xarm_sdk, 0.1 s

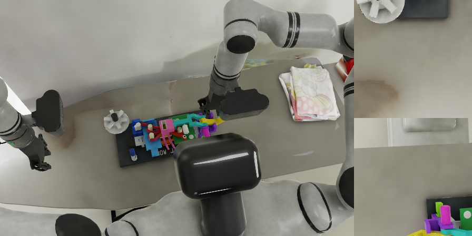R 311 -89 165, 7 2 -100, 0 100 2, 24. L 278 363 132, 0 0 -100, -100 -2 0, 32. Camera -61 85 870, 47 -9 -88, -20 -98 0
right.set_servo_cartesian([311.3, -88.7, 165.2, 178.9, 3.8, 179.7])
right.set_gripper_position(334)
left.set_servo_cartesian([278.1, 363.2, 131.6, 179.8, 0.1, -88.8])
left.set_gripper_position(441)

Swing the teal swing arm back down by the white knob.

right.set_servo_cartesian([296.3, -29.9, 151.2, 179.8, 6.7, 181.2])
left.set_servo_cartesian([278.2, 363.2, 131.6, 179.8, 0.0, -88.8])
left.set_gripper_position(438)
